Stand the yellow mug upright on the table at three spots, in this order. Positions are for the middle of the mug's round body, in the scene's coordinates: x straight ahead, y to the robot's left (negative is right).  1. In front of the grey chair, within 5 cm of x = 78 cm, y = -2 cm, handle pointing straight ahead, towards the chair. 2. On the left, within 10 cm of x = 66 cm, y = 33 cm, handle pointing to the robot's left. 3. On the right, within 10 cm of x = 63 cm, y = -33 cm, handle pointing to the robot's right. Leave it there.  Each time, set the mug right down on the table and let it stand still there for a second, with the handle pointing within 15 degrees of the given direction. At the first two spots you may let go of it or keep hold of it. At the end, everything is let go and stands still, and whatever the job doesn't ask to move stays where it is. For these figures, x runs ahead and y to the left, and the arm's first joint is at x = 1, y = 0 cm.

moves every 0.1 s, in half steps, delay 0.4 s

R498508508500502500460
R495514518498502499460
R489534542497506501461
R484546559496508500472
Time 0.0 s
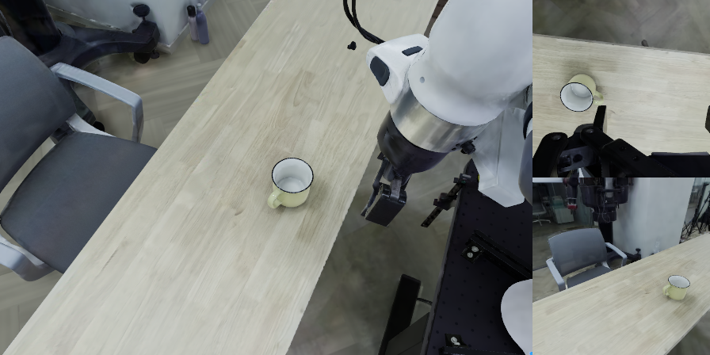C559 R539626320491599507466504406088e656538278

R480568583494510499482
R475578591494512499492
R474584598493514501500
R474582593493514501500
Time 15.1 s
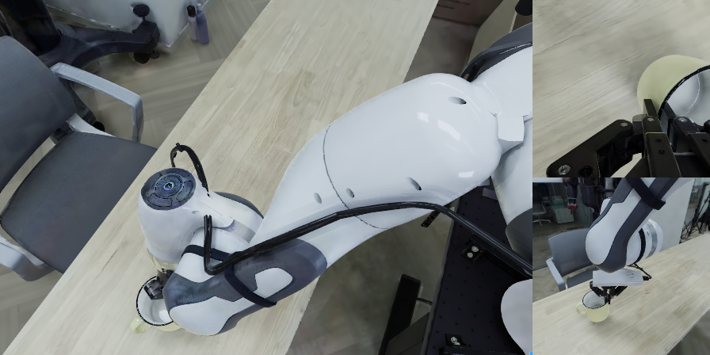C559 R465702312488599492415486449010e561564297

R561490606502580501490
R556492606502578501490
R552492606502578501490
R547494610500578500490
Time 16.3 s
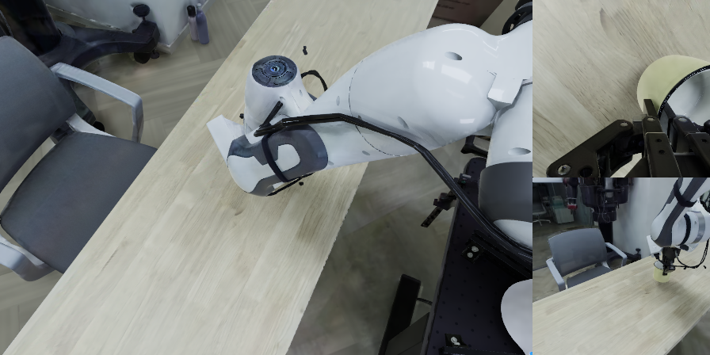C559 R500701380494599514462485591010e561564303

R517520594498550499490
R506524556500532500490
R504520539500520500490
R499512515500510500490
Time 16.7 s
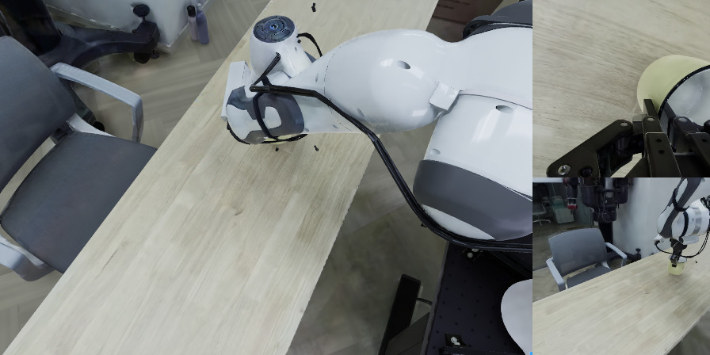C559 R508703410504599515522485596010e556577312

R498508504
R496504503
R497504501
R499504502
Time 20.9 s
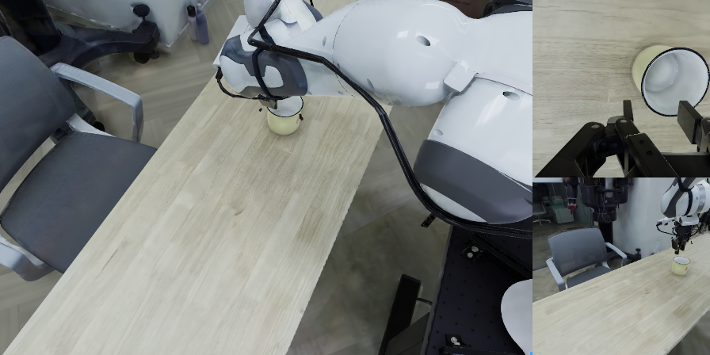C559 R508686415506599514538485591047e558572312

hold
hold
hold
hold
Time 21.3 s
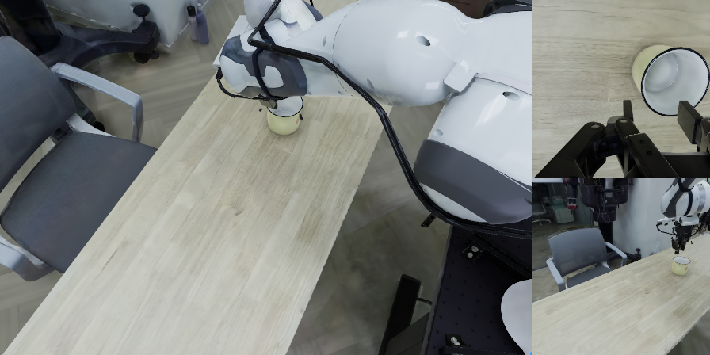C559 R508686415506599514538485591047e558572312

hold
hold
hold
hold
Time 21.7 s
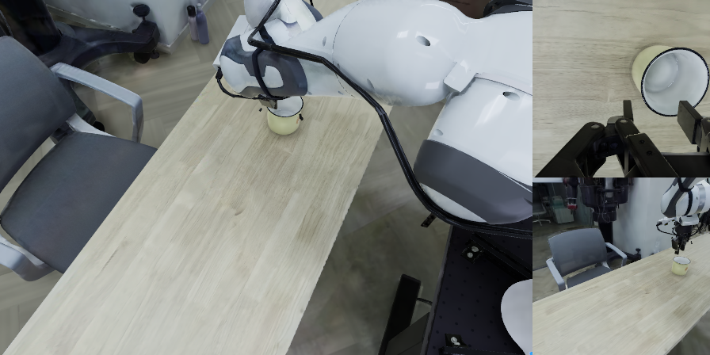C559 R508686415506599514538485591047e558572312

done
